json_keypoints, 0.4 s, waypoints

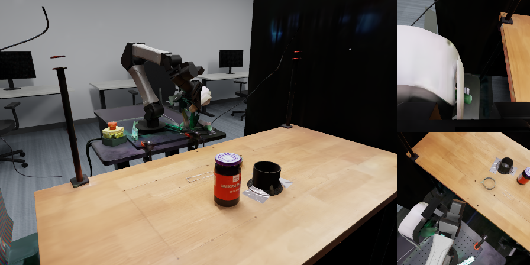R 149 172 132, -7 76 -65, 98 16 8, 20. Camera 1139 -394 400, -82 47 -33, 50 86 0
{"arm": {"points": [156.8, 81.3, 209.5, 129.1, 169.1, 130.0, 168.4, 175.3, 133.2]}}

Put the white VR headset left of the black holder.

{"arm": {"points": [152.4, 81.8, 205.8, 125.1, 169.5, 126.2, 163.6, 175.5, 129.1]}}
